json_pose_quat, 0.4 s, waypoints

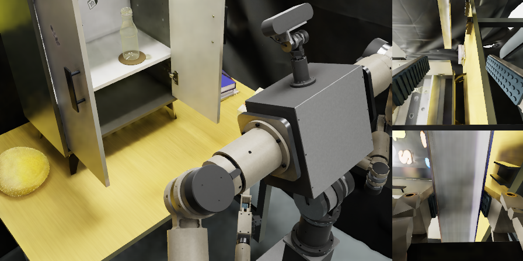R 283 -218 135, 99 16 5, 5 -4 -100, 41. L 217 116 83, 66 -75 0, 0 0 -100, 75. Base. Camera -449 936 1248, 56 -51 -65, -67 -74 0
{"right": {"position": [0.283, -0.218, 0.135], "rotation": [0.541, -0.536, 0.435, -0.480], "gripper": 0.041}, "left": {"position": [0.217, 0.116, 0.083], "rotation": [0.249, -0.250, 0.662, -0.662], "gripper": 0.075}, "base": [0.000, 0.000, 0.000]}

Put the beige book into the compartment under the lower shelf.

{"right": {"position": [0.241, -0.240, 0.129], "rotation": [0.541, -0.543, 0.454, -0.454], "gripper": 0.000}, "left": {"gripper": 0.076}}
